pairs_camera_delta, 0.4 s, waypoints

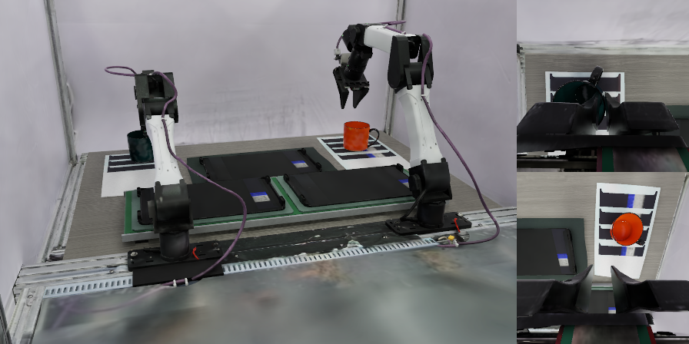R 291 -223 1552, -13 60 79, 97 -8 22, 37. L -348 -116 1594, -18 35 92, 97 -9 22, 9. Camera 565, 0 -93 -38

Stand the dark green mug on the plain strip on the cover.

R: position x=+0 y=+0 z=+0 grip=+1 | L: position x=+13 y=-71 z=-38 rotation rx=+1.3 ry=+0.0 rz=+0.1 grip=-9
